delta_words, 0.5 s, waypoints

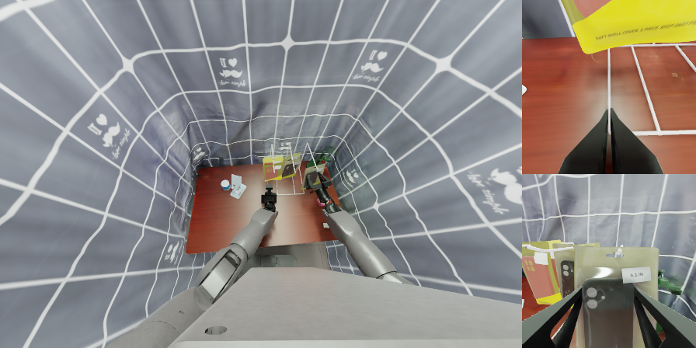R 300 737 415, -31 -11 94, 95 -2 31, 73. L 50 959 406, -1 57 82, 100 0 1, 4. Base. Camera 973, 0 87 50, 100 0 0

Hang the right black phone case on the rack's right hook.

R right 1 down 2 away 37 tipaway 5 ccw 1 tipleft 1 close 12 L close 4
